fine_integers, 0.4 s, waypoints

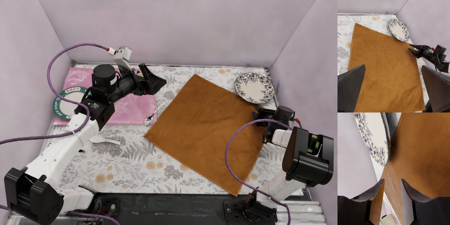R 436 -399 57, 83 -15 -54, -54 8 -84, 27. L 374 78 327, 72 -68 -14, -49 -64 58, 93. Camera -96 28 878, 52 -1 -85, 2 -100 2
43606,-39925,5702,-15132,17713,-9788,2672,37379,7791,32654,18866,-1155,12701,9260

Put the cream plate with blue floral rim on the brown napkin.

45025,-40805,7508,-14396,17495,-10228,2604,37380,7791,32662,18864,-1156,12704,9260
